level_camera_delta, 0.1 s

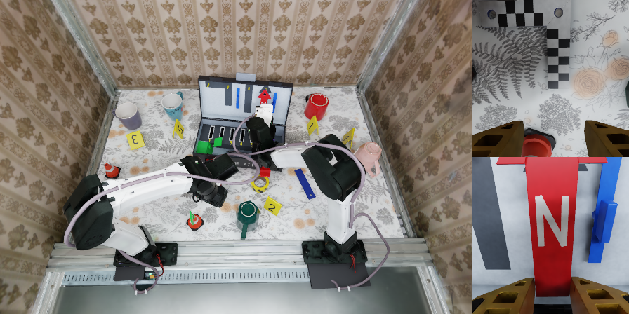R 93 774 628, 11 27 96, 99 0 -11, 23. L -84 812 327, 5 98 18, 90 3 -44, 41. Camera 901, -1 86 51, 100 1 0

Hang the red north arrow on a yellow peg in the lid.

R500499512504500501490 L503502493497499499499
